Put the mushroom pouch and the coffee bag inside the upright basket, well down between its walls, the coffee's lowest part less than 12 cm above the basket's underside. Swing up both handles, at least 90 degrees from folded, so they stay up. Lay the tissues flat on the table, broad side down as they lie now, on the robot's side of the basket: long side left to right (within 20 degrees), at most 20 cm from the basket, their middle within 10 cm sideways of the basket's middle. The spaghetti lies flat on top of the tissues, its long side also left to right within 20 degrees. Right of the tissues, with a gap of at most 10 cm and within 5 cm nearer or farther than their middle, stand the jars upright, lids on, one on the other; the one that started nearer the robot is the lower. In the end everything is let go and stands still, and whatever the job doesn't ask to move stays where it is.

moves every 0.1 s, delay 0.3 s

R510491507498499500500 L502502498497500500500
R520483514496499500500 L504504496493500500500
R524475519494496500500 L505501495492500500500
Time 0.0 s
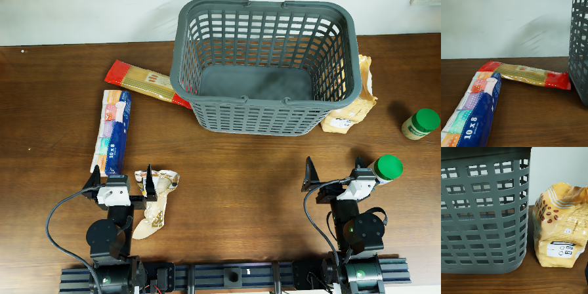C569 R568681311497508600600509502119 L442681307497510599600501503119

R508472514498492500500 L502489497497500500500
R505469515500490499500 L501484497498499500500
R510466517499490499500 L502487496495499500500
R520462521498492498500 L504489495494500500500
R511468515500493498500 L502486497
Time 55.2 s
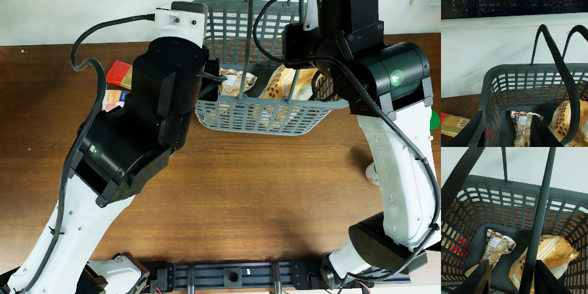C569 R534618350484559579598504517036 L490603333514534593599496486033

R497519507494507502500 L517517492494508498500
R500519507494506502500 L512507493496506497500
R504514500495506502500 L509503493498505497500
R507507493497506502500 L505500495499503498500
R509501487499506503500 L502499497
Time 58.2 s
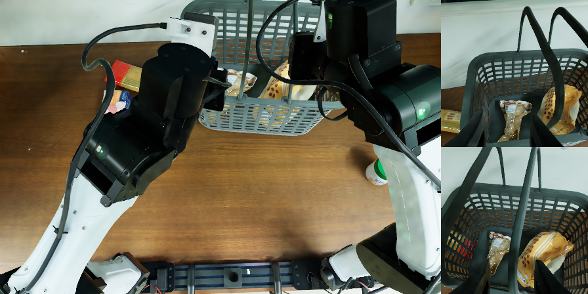C569 R536610340487554583599507511036 L494608331522539589597494478033

R513498492 L491511501497499500508
R525496484 L482522502494499501508
R535492476 L476532501491499502500
R529485477504499501500 L481527500492499502500
R528486475504498501500 L481527499492500501508
R530493476502497500500 L478531499491500501508
R536497476501497500500 L472537500490500502500
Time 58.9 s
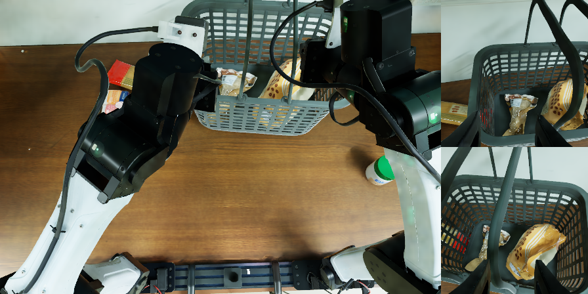C569 R542612337489557582599506509036 L490613332520544588598494481040

R523495481502496500500 L482528498492501501500
R519503481499496500504 L482528498492502502509
R520514481496497500500 L479532498491502502509
R527521481493499499500 L473538499490501503500
R525525483493499499510 L473539498489501502508
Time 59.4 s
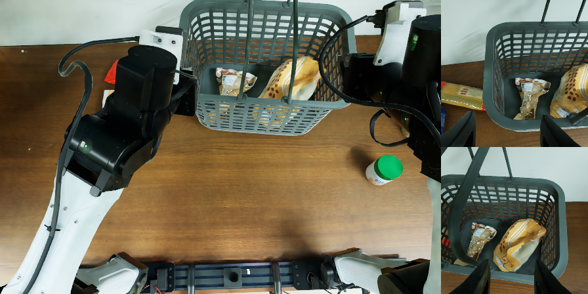C569 R555611329490555583599507508037 L481622333517552583598493484050

R522526485494499500510 L474539498489501502508
R520529486493499500500 L474538497489501502500
R512516491497498500500 L483528496492502502500
R511516492498498500509 L483528496492502501508
R515520490497499500509 L480531496491502501508
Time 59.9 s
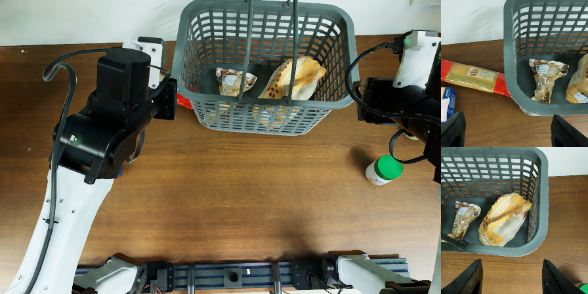C569 R567623323494566575600507502049 L470634334514563577599494487063

R520526488495500500500 L474538497489501502500
R513515492 L483530496492502502500
R512516493497498499509 L483531497492502501509
R515520492497499499509 L480535498490502501509
R521527491495500499505 L474540499489501502500
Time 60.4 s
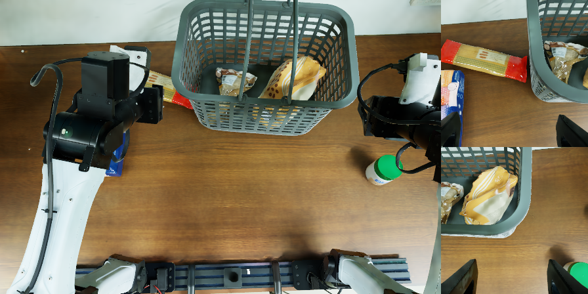C569 R575635320496574567600508498057 L461643334511570570599494489071

R514517494 L483533499491502501500
R513516494498498499509 L484537498490502501508
R515520493497499499509 L481538498489502501508
R520528491495500499505 L475544499488501502500
R514517494 L482536498490501501500
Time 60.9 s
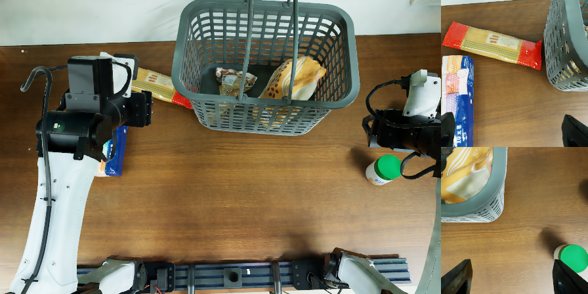C569 R582646317498581559600507494068 L453652335510576564599495491081

R514517494497499499509 L482536497490501501509
R517521494496500500509 L480536498490501500509
R522530493494501500505 L474543498488500501500
R515521496496499500500 L482536497490501500500
R515522496496499500509 L483535497490501500508
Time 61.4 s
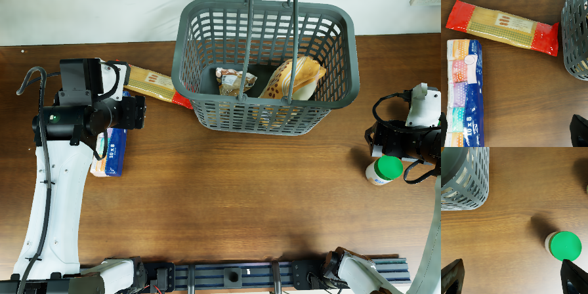C569 R589657314500586552599506490081 L445662335507582556600497492093

R518524496496500499509 L480535497490501500508
R522532493493501499505 L475542497488500501500
R516523495495500500500 L482535496491501500500
R518524494494500499509 L482534495491501500509
R522526494494501498509 L479535496491501500509
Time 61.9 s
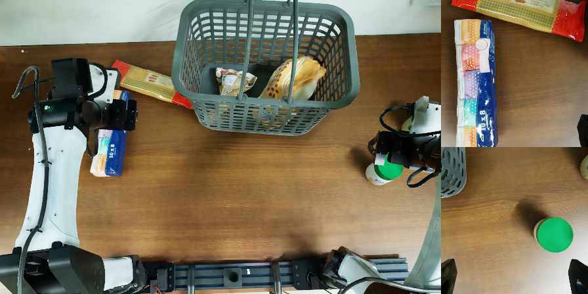C569 R597668311502590544599505486092 L436672336504588547600498495103

R524531492493501498505 L475539498490500500500
R519524493494501498500 L481533498491501500500
R517519494495500498509 L484528498493501500508
R516516496496500498509 L485522498495501501508
R515517495496501499505 L484521498495500501500
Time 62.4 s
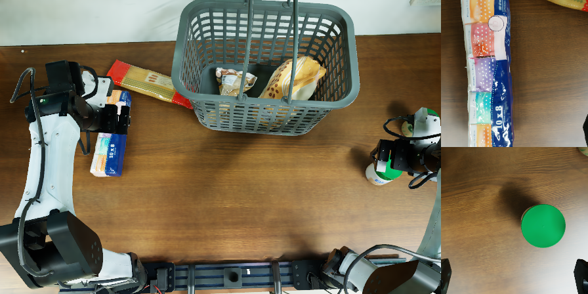C569 R604680308502594534598504483101 L427683336503593536600498496111

R513516495496501499500 L485519499496499501500
R512512496497500499500 L486517499496499501500
R511510497 L487514500497499501500
R510509497498500499500 L488512500
R508508497 L488510500498499502500
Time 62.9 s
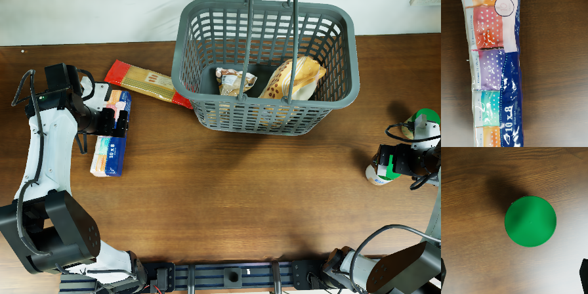C569 R608687306503596528598502481110 L423690336503595530600498495119

R509508497498500499500 L487509501
R509508497 L487510501498499502500
R507506498 L488508501
R505503498 L490505501
R504502499 L491502502
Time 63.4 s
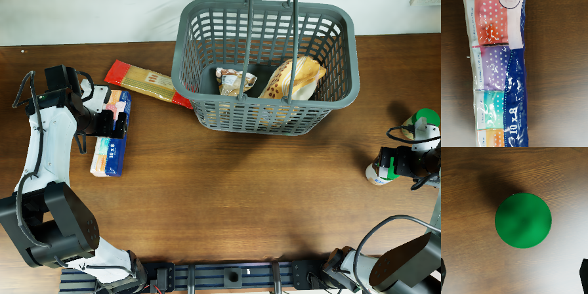C569 R611690306504597525598502480110 L421694335504596526600497496119

R504501499 L491501502
R504501499 L491501502
R504501499 L492502502
R503501499 L493502501
R502501499 L496502500
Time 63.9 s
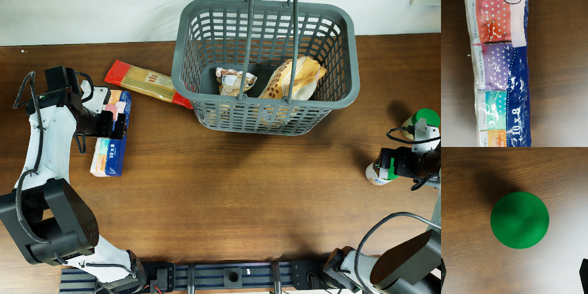C569 R611691305504597524598501480110 L421695335503597525600498496119

L498501500
hold
hold
hold
hold
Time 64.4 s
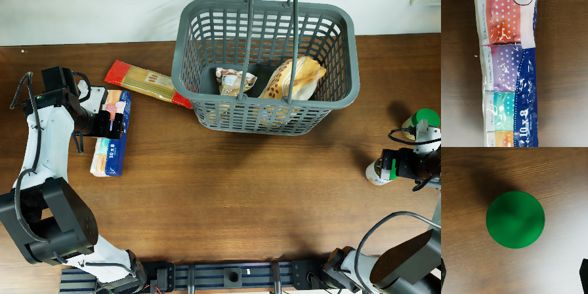C569 R612691305505597525598500481110 L419695336502597526600499496119

R501514506 L499514505
R503527510 L498528510500499500500
R500529508 L500532506
R498530507 L503541498495498498500
R499528509 L505541497495499498500
R498528508 L505541496495498498500
R495519504 L506531492495498498500
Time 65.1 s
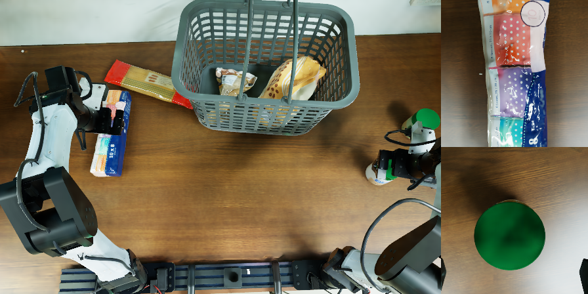C569 R614699308505597525598500481110 L417700342500595530600501497119

R494514504 L506527491495498498500
R496512506 L506524493496499498500
R496514506 L506525493496499498500
R495513505 L507525491495499498500
R495511504 L508522490495499498500
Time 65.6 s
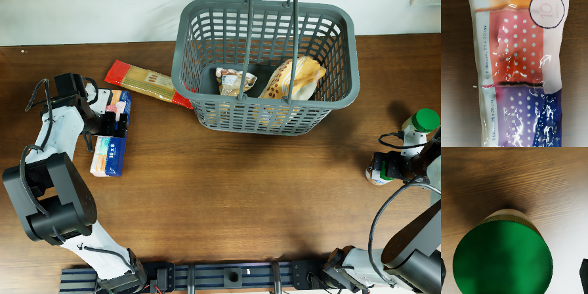C569 R615709310505597525598500481110 L416710344500595530600501497119

R495509504 L508520491495499498500
R495508504 L508520491496499498500
R495508505 L508520491496499498500
R495508505 L508519490496499498500
R495505503 L509517489495499498500
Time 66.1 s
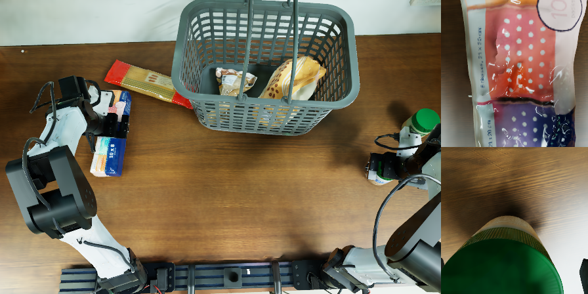C569 R615714311505597525598500481110 L415715345500596529600501498119

R495503502 L509514489495499498500
R496500503 L509512489496499498500
R496500503 L509511490496499498500
R495500503 L509510490496499498500
R496500503 L509510489496499498500
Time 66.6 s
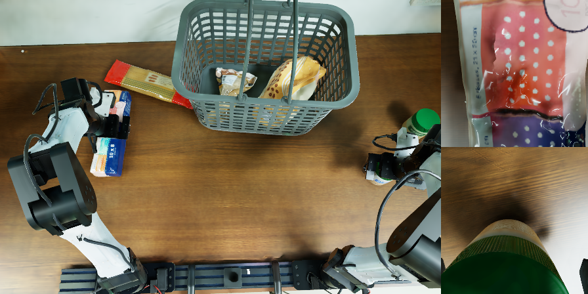C569 R615716311504597525598501481110 L415718346500596529600501498119

R497500502 L508509491497500498500
R498500501 L505506494
L503502498
hold
hold
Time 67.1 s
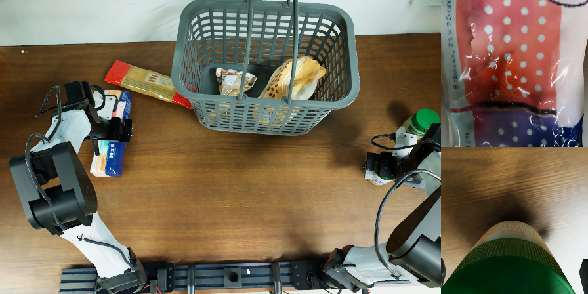C569 R614716312504597525598501481110 L417720344501596526600500499119

hold
hold
R500500500500500500460 L500500500500500500460
R500500500500500500460 L500500500500500500460
R500500500500500500460 L500500500500500500460
R500500500500500500460 L499500500500500500460
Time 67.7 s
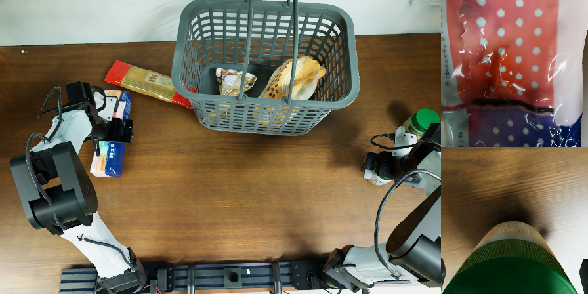C569 R614716312504597525598501480090 L417721343501597526600499499098

R500500500500500500460 L499500500500500500460
R500500500500500500460 L499500500500500500460
R500500500500500500460 L499500500500500500460
L499500500500500500460
L499500500500500500460
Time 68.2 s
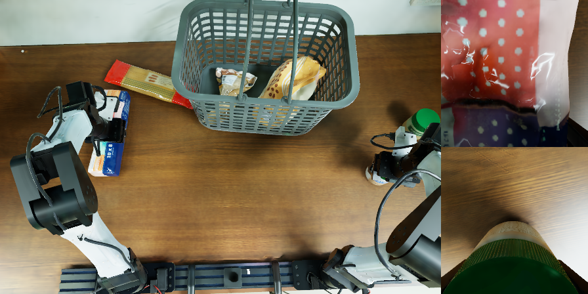C569 R614716312504597525598501480066 L418720343501597526600499498073

R500493500 L499492499
R500485500 L499485499
R497463496 L500463494
R497441495 L501440491
R504444504507500495490 L499443498504500502490
R510457515510500493490 L495451515510500504490
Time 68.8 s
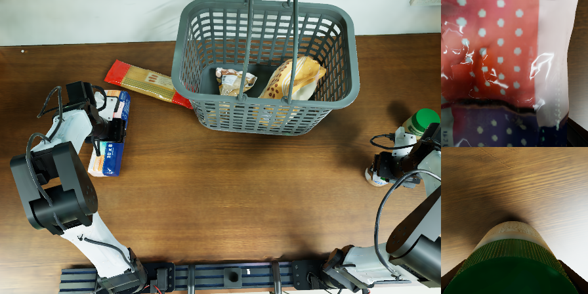C569 R613715310502598521598502480066 L418720342502597524600499498073

R507477511507500495490 L493464519511500504490
R504486506504500497490 L495472513508500503490
R504487505504500497490 L496474512508500502490
R504487505504500497490 L496473512508500502490
R504487505504500498490 L496475511507500502490
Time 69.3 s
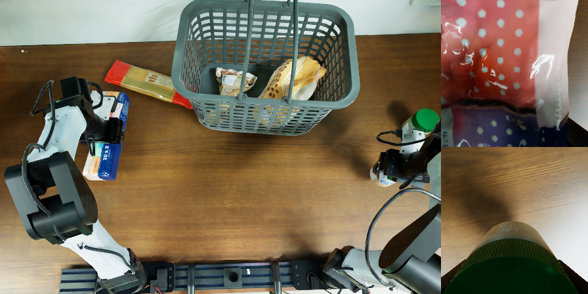C569 R612704308503598521598502480066 L419712338503598519600497498073

R504488505503500498490 L497481508505500502490
R503493504 L498492503
R501498501
L500503499
L500503499
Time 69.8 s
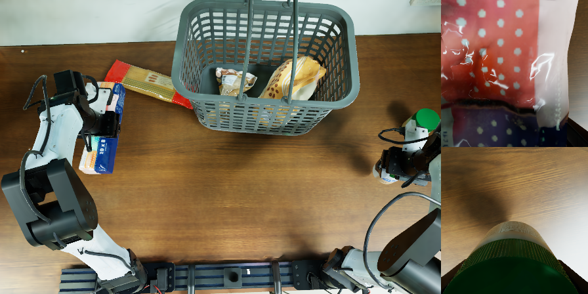C569 R613701309505597524598500480066 L418705341501597526600499498073

L500502499
L500502499
L500502499
L500502500
L500502500
L500502500
hold
R495501499 L510502488500504500490
R491501499 L520503477500508500490
R487502498 L529504466500512499490
R487504497 L526501474500511500490
R486508494498499501490 L528502475501512499490
R485510493 L532504472501513499490
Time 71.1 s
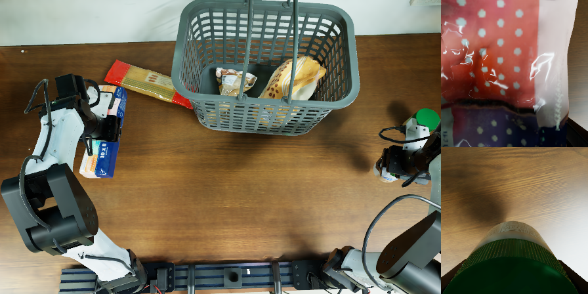C569 R612700310505597526598500481066 L421706336501597525600500495073

R483510493 L538506466500515498490
R487508494 L530504475500513498490
R487508494 L531504478501513498490
R486509494498500501490 L535506475500514498490
R484509494 L542508470499516497490
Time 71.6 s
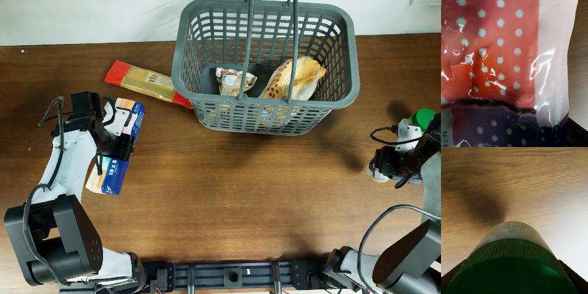C569 R607700310505596526598500483066 L431705325503597525598501481073

R488509495 L533506477499512497490
R487509495498500500490 L534507477499512497490
R486509494 L538508475499514497490
R484509495498499500490 L544509472498516497490
R484509495 L545508474498518497490
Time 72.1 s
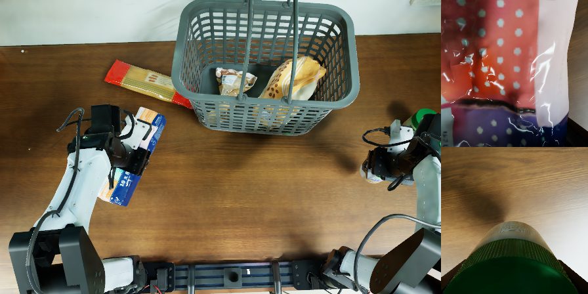C569 R603700309504596526599500484066 L442705318507597525594502466073

R483510494 L546509475498519498490
R484510494498500500490 L540509477497517498490
R485509494 L540509478497517498490
R485509494498500500490 L541509479497518498490
R486509494 L539510480497517498490
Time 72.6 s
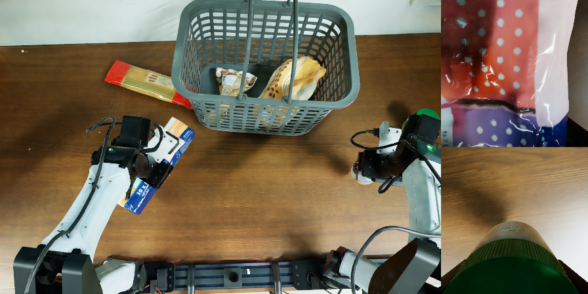C569 R596701309503596526599500486066 L458705311513596524584502446073

R485510494 L540510482497517498490
R485510494498500500490 L542510484497517498490
R485510494 L542510487497517499490
R486510494 L543509491497517499490
R486511494498500500490 L546505496498517498490
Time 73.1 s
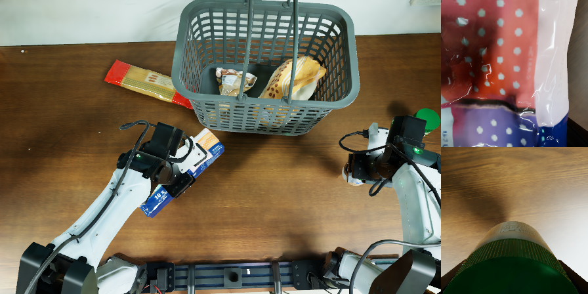C569 R590701308502596526599501488066 L474705306518596520569502428073

R487512494 L547502500499517497490
R488514494 L548502499499518497490
R489516494498500499490 L549502498499519497490
R490517494 L548502497499518497490
R493518493 L548503496499519497490
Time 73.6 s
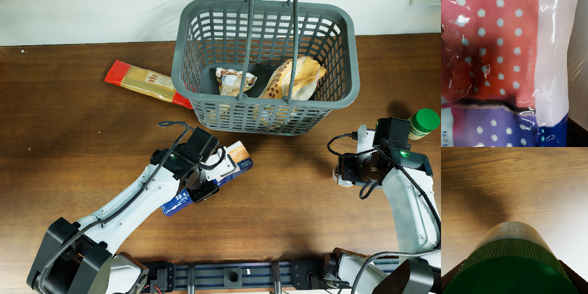C569 R585702307501596526600501490066 L490707303520597513551501414073

R495519494 L549503496499519497490
R496519494 L548504495498519498490
R497520493497501499490 L547507494498520498490
R498521493497501500490 L543510493497520498490
R499521493496501500490 L537512491497519499490
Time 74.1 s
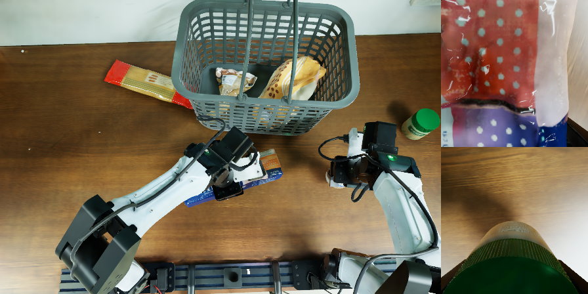C569 R581706307502596527600501491066 L508707303523597509530502405073

R499520493496501500490 L526517491496513499490
R499520492496501500490 L516520491497508499490
R499519492495501500490 L510521493497505499490
R499518492495501500490 L508521493497504499490
R499517492495500500490 L505522490496503500490
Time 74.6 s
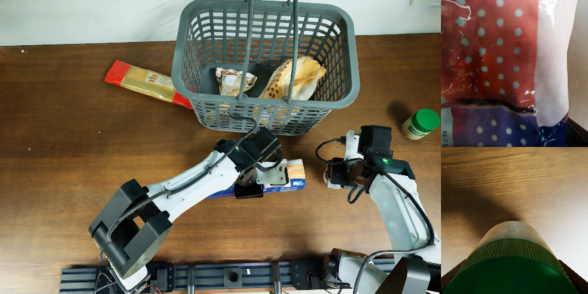C569 R581710308502596529600501491066 L521711303524597504510502401073

R499516492496500500490 L503522489495503500490
R499516492496500500490 L502522487495503501490
R499516492495500500490 L500524487495503501490
R499516492495500500490 L500525486495503501490
R499515492495500500490 L498523485495502501490
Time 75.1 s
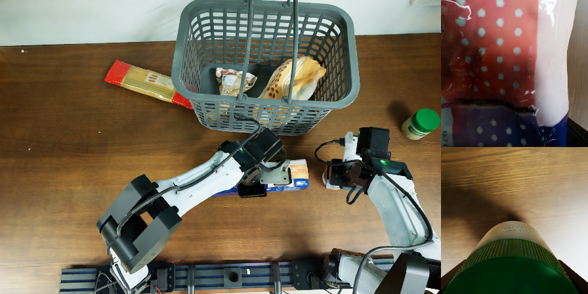C569 R581711308502596529600501491066 L524713305527596506509503400073

R499514492496500499490 L498520485494502502490
R499514492496500499490 L498518485494502502490
R499514492496500500490 L498516486495502501490
R500513492496500500490 L498515487495502501490
R500510493496500500490 L498514487495502501490
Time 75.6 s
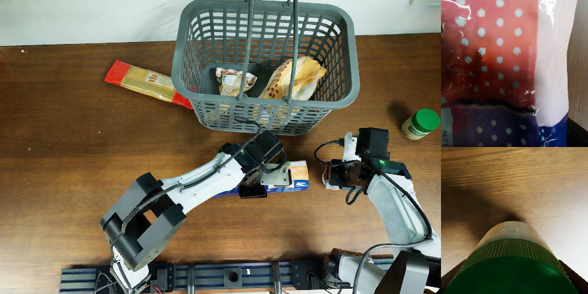C569 R581712308502596528600501491066 L525716305527596506509504400072

R500506496 L498512488495502501490
R500502499 L499509492497501500490
L500504496
hold
hold
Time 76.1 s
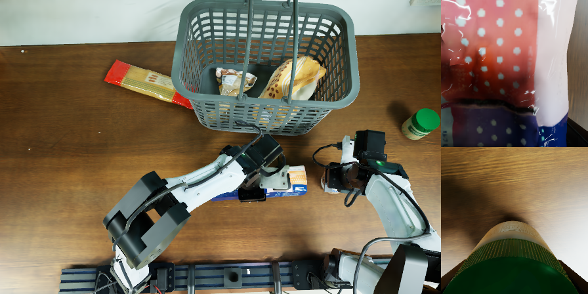C569 R581715306502597525600501491066 L524719302526597502507500400072

hold
hold
R500500500500500500536 L500500500500500500536
R500500500500500500536 L500500500500500501536
R500500500500500500528 L500500500500500501528
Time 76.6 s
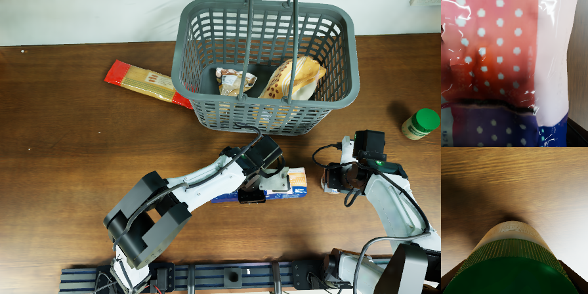C569 R581715306502597525600500491066 L524720301526597501507499400072

hold
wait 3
R500494500 L499485501
R500488500 L499470501
R500482501 L504455505
R501480507503500499500 L509457509504500495500
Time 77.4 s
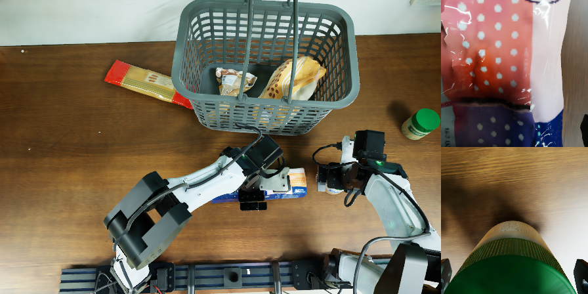C569 R580715306502597525600500491101 L524720300525597500507498400107

R502472511505501499500 L499451513506496493500
R502467508504501499500 L485449512505491495500
R502464509505501499500 L472455514505486495500
R503465511506500499500 L466464520506481494500
R503470510505500499500 L463477517505481496500
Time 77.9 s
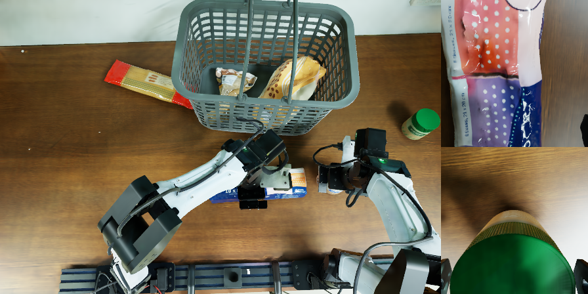C569 R580712303501598521600500491101 L522711299522597498507496400107

R506472510504500499500 L457488512503480498500
R509472511504500499500 L455492512503480499500
R511474511504500499500 L457490513503481499500
R515477512503500500500 L457489514504480499505
R518481512 L455489513504480499505
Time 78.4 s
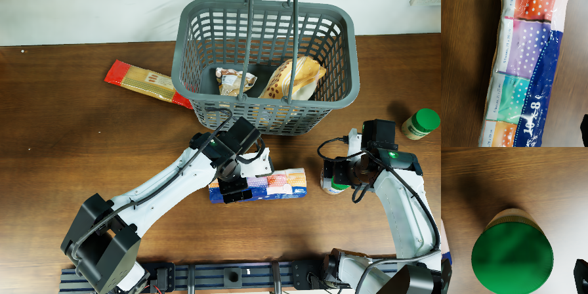C569 R580702305502598522600500490101 L509700304526596505527498404107

R518484512 L456491511504481499500
R518486512 L456490511504481499500
R518486512 L454491510503480499500
R517487512502498501500 L456492510503481500500
R517486512502498501505 L455492509503481500500
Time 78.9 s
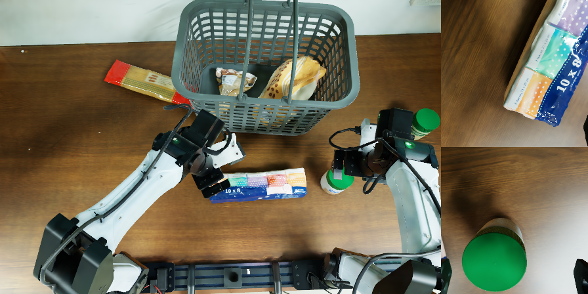C569 R586696308504597523599499488101 L493697308526596514549499413112

R517486512502498501505 L454493508502480500500
R517486512502498501500 L456494506502481500500
R518486512502498501500 L456494507501480500505
R519486512 L455494509501480500505
R517487511503499501500 L461495508501482500500
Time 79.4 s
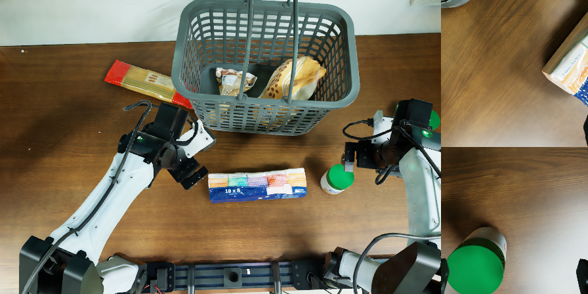C569 R593693312504597523599499488105 L476694314523594523570500429112

R518487512503499501500 L463494512502481500500
R520487513 L462493517503479500500
R517488511 L469492515503482500500
R519489511 L470492523504480500500
R521488513 L468491532505477500500
